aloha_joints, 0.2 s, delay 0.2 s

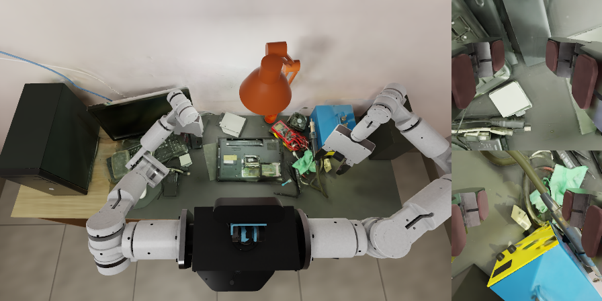R joints 6 33 13 -105 99 107 -92, 350 -436 185, -2 0 -100, 65 76 -1, 101. L joints -134 -92 135 -91 -34 120 -47, 536 237 49, 2 -2 -100, -17 -98 1, 62. Camera -47 45 1338, 38 1 -93, -1 -100 -1
[-2.347, -1.598, 2.351, -1.585, -0.594, 2.092, -0.825, 0.61, 0.101, 0.574, 0.224, -1.837, 1.727, 1.867, -1.603, 1.00]

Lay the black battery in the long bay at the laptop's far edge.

[-2.371, -1.680, 2.327, -1.457, -0.496, 2.059, -1.063, 0.71, 0.101, 0.574, 0.224, -1.837, 1.727, 1.867, -1.603, 1.00]
